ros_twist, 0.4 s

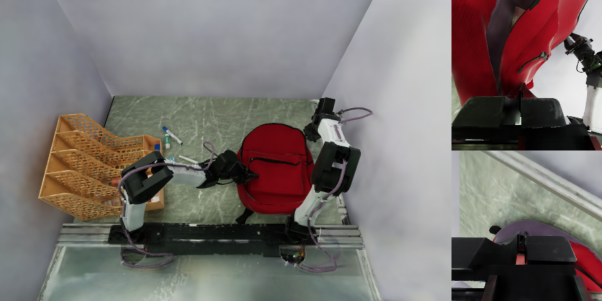R 423 -425 103, 44 -29 -85, -84 -47 -27, 9. L 227 -167 90, 36 -78 -51, 43 -35 83, 0. Camera -185 -18 960, 52 -2 -85, 0 -100 3

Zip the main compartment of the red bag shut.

right_twist: {linear: {x: -0.031, y: 0.003, z: -0.006}, angular: {x: -0.03, y: -0.04, z: -0.11}}
right_gripper: {position: 0.000}
left_twist: {linear: {x: 0.000, y: 0.005, z: 0.003}, angular: {x: -0.01, y: -0.02, z: -0.01}}
left_gripper: {position: 0.000}
